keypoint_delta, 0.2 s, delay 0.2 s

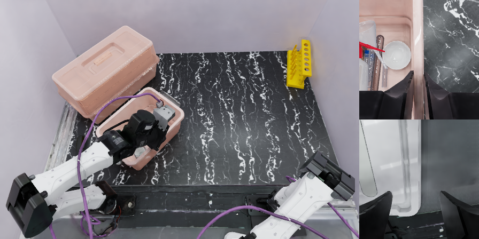R 110 836 -36, -8 93 -35, -97 0 23, 67. L -86 802 396, 51 66 56, 74 0 -67, 14. Camera 941, -3 86 50, 100 3 0

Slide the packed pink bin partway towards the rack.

R500500500504500499495500501 L540499517495500505506500496
